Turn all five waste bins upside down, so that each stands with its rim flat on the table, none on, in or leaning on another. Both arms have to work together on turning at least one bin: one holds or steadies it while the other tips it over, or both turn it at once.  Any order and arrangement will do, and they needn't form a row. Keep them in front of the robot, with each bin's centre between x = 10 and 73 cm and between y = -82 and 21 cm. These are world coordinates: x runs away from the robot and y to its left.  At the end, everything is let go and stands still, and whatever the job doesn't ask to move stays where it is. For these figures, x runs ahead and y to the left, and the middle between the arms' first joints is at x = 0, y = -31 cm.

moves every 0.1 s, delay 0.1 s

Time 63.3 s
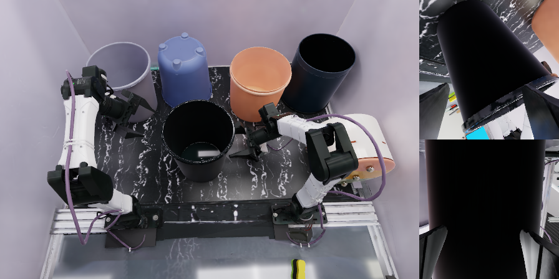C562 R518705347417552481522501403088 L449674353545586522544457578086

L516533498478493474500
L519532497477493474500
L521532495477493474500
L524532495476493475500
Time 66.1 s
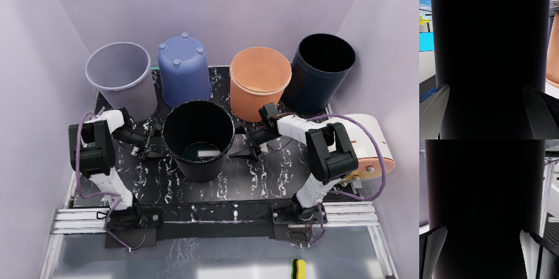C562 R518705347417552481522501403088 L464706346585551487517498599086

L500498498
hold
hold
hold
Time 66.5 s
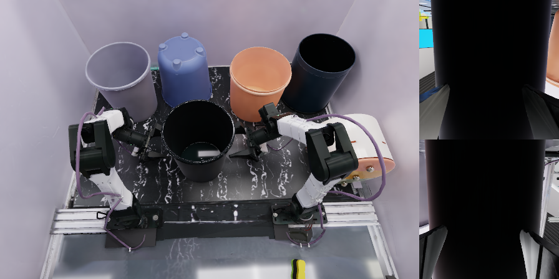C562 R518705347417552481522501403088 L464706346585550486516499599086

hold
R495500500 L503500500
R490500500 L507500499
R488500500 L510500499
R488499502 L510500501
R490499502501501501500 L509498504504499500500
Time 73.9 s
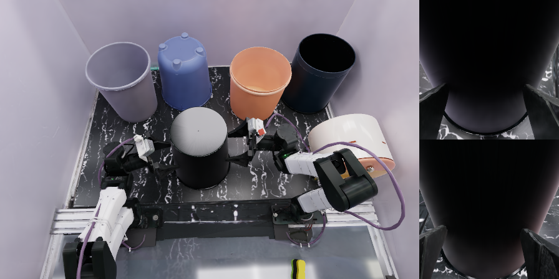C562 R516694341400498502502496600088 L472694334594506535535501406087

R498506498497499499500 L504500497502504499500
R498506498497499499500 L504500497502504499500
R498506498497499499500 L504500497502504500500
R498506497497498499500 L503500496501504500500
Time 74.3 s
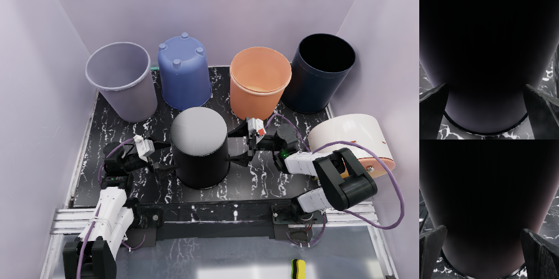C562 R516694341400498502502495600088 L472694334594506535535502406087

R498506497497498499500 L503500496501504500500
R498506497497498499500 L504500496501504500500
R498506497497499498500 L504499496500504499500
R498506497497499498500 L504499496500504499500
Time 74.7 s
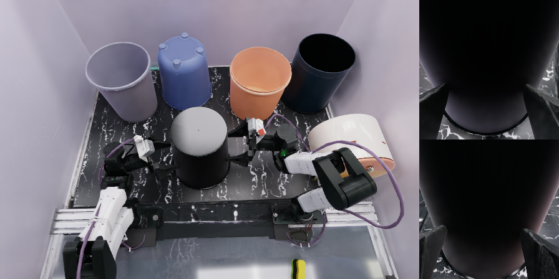C562 R516694342400498502502495600088 L472694334594506535535502406087

R503506499497499498500 L498499496500504499500
R508506500496499498500 L493499497500504499500
R521508501496499498500 L488491495499503499500
R532510502496501497500 L485482495499501499500
R536515502497504496500 L488465494500497499500
R533517500499506495500 L492452492501495499500
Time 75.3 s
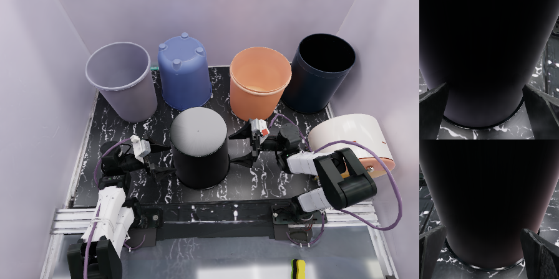C562 R521697341400500501501500600088 L469694331595505532532495405087

R529518496501505494500 L496449488498494498500
R520513499502505495500 L497463493496494498500
R512516500501505494500 L496465493492492497500
R506520500500505492500 L496463492491490496500
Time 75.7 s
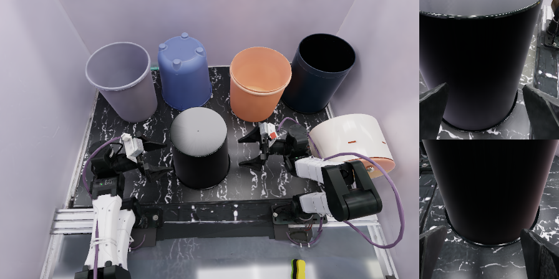C562 R528701339400505504504501600088 L469681327594504533533495406087

R504524500500506490500 L495453490491489495500
R504519503501507492500 L495460494495489497500
R491518506502505489500 L495460496491489496500
R479518509502505485500 L494460497488488494500
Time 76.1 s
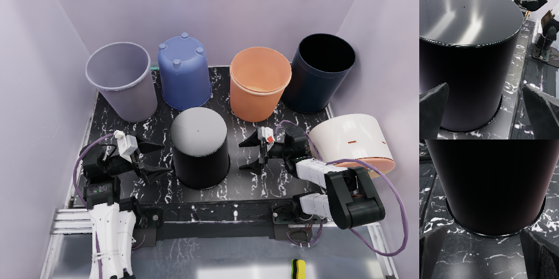C562 R529707338401511505506502600088 L469671322593503537537486408087

R472518511502504483500 L494454496487487494500
R472510519504506486500 L492449500485486493500
R477506524504508490500 L492448503482486492500
R486503523504508494500 L492462508485487493500
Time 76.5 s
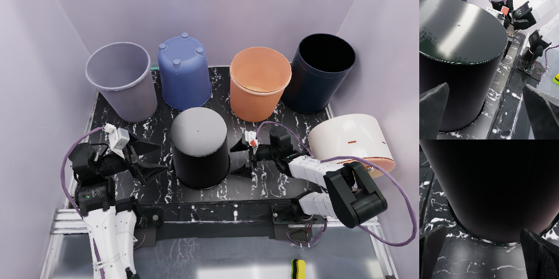C562 R520712335403524501502503600088 L468659318591502542541472413087

R483497523505508497500 L490468518481488492500
R478493522505507499500 L488471524479488491500
R465489522506506500500 L486466531478487491500
R456486524506505502500 L485466535478487491500
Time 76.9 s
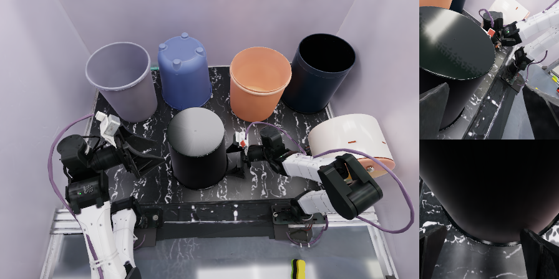C562 R515716335405531502504504600088 L467649320589503546542452423087

R462484525507506503500 L488475529484489493500
R460482527507507504500 L489480528485490494500
R458481527508508505500 L490482529487490495500
R454480526507507505500 L490480529488490496500
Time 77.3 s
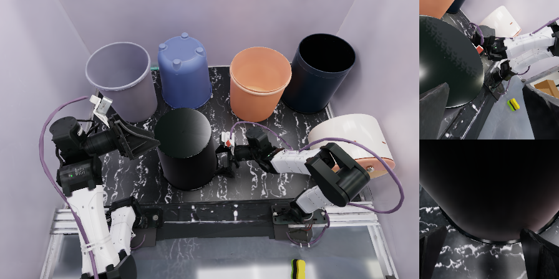C562 R504717336406533502504505600088 L465643326587505549539433438087

R451481525507506505500 L491481533487491496500
R450480526507507505500 L492484533486491496500
R452480526507507506500 L494485531487492496500
R450480525507506506500 L496486532487492497500
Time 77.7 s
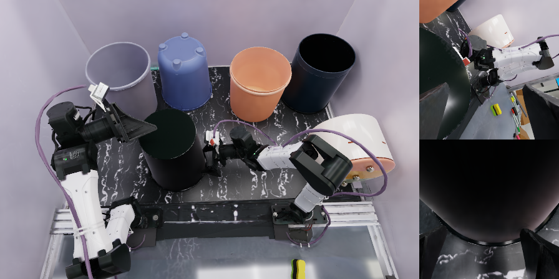C562 R491718338406534502504504600088 L463640333586509551536420452087

R450480525506506506500 L497486532487492497500
R451480524506506506500 L498486530489492498500
R450480524506507506500 L499488531488491498500
R450482523505507505500 L501489531487491498500
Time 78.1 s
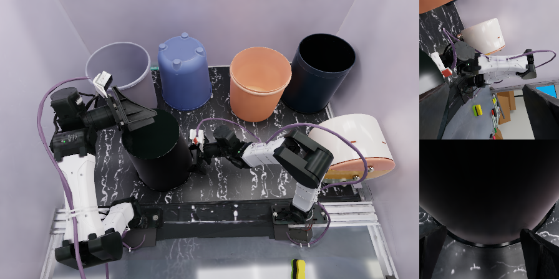C562 R478717339406533502503502600088 L464638340586513550531410469087

R452483524505507505500 L502487529488492498500
R451484523504507504500 L504487530488492498500
R452485523503507504500 L505488530488491498500
R454486522503507504500 L507489529489492498500
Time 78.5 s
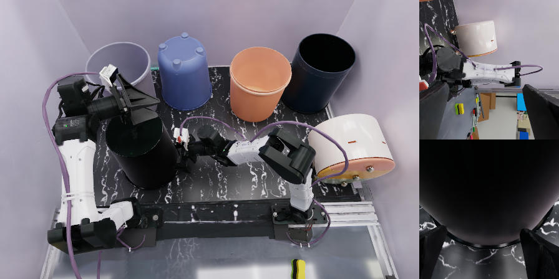C562 R463716341405532503504501600088 L466637347586518548527405487087

R453486521503507503500 L508489529488491498500
R453487520503507503500 L509486529489491498500
R454487520503506503500 L509486528490491499500
R454488520503506503500 L512487530488491499500
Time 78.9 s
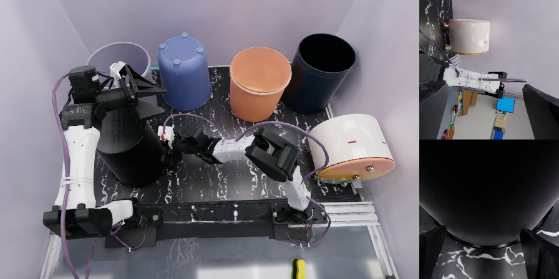C562 R449716343405532504504500600088 L470637353586523545523403506087

R455489519502506503500 L515488532486490498500
R463489518502506503500 L512489529489491499500
R468489517502506503500 L513490530488490499500
R474489516502506502500 L511490529489490499500
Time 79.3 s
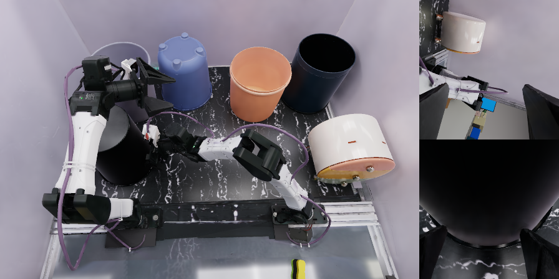C562 R437716344405531504504500600088 L476637359586529541520405525087

R476488518502506503500 L512489529490490499500
R482488515502506503500 L507490523495491500500
R488488514502506503500 L505491521497491500500
R491487514502506503500 L503490520499492500500
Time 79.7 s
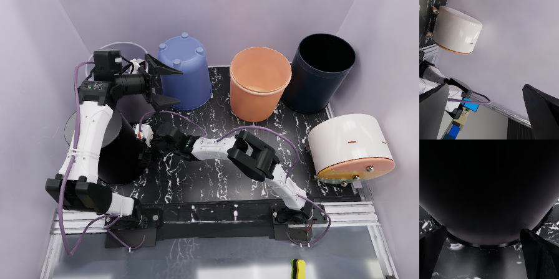C562 R432717345406532504505500600088 L481638363586534539517410541087

R490485515503505504500 L504489521500492500500
R489484515503505505500 L504490521500493501500
R489484515503505505500 L504491520501493501500
R490484514503505505500 L503490519502493501500
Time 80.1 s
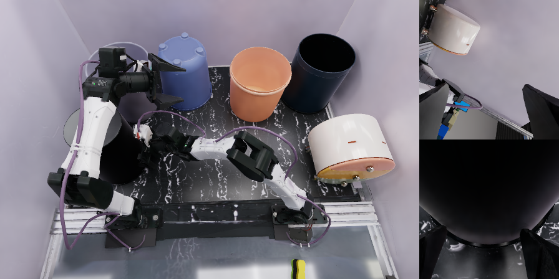C562 R431718345406534505505501600088 L483638366585537538515414548087

R490484514503505505500 L502490519502493501500
R490484514504505505500 L501489518503494501500
R491484514504505505500 L500489517504494501500
R491484514504505505500 L498489514506495501500
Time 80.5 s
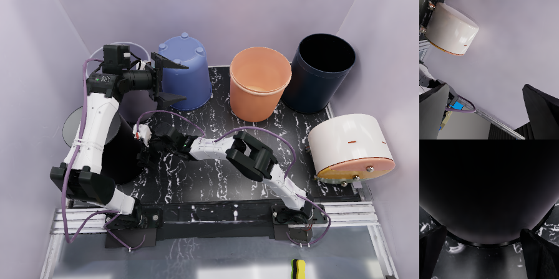C562 R430718345406534505505501600088 L484639368584538537514417554087

R492483514503505505500 L498489512507495501500
R492484514503504505500 L497488512508495501500
R493484513503504505500 L497488512508495501500
R496486511503504504500 L497488511508496501500
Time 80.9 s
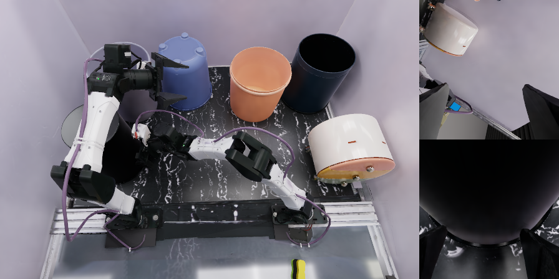C562 R429717346406533506507500600088 L484639369584539538514418555087

R498489508502503503500 L498490509508497501500
R499492506502502503500 L499494506506498500500
R499493504 L500498504503499500500
R499494502
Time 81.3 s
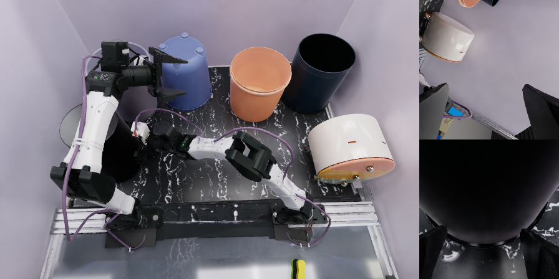C562 R428715348405531509509499600088 L484636371582537543513414550087

R499495500 L500502500
R500497499 L500502499
L500503498
L500503498
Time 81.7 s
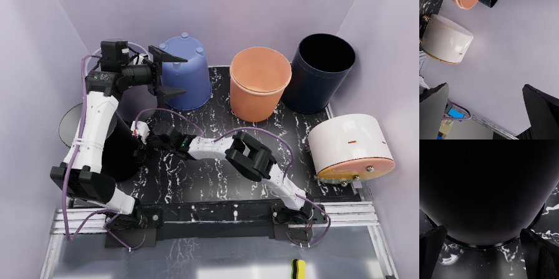C562 R427714348405529510510498600088 L484635372582537544513414549087

L501503498
L501503498
L500502498
L500501499
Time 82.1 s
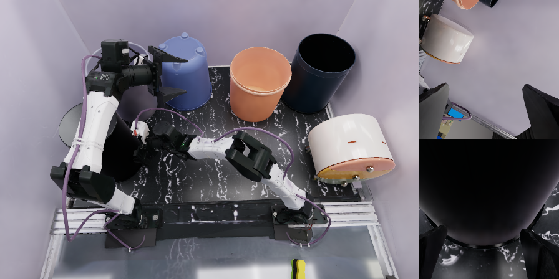C562 R427714348405529510510498600088 L484636372582537544513414549087

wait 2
R506500499 L491494491499499500500
R511500498 L483488484497496500500
R521493505499501497495 L474484474496494500500
R529480513498503495495 L467479465495492500500
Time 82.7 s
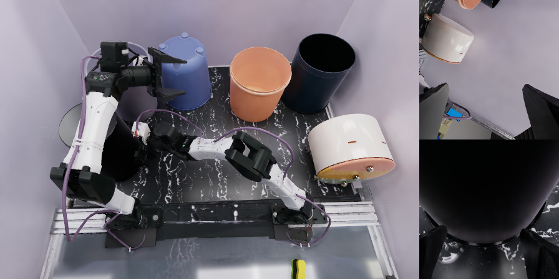C562 R429716348405530510510498600087 L482636371581538544512415551087

R531465520499504495500 L466477462496492500500
R535457526499505494493 L468483461494492499500
R538463525498505492493 L470489462492492498500
R540474522497504489495 L471494462491492497500
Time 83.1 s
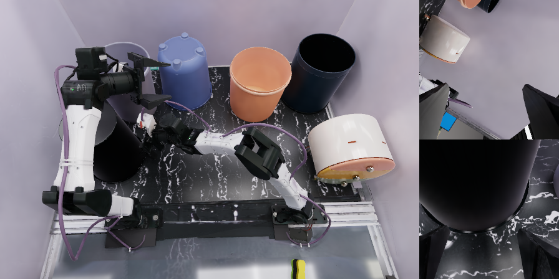C562 R436707354406532515515499599079 L472630362576539551506417555087

R532487514497503489500 L479498469492495497500
R532486513497502489494 L486506468490496496500
R533479514498503490494 L490512468487496496500
R537470518498503491495 L489517466485494495500
